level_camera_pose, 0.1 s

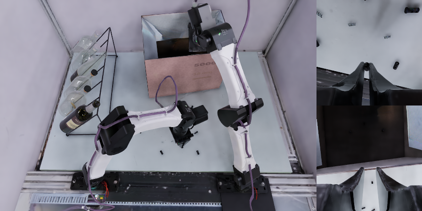R 131 626 645, -2 65 76, 100 0 3, 19. L 75 901 340, -4 99 10, 93 0 37, 8. Camera 954, -2 86 51, 100 3 0
R533656411498565576600500503019 L519725335496599510593500537008

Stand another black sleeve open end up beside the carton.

R536658400508572569599500489020 L518722342496596527597497525000
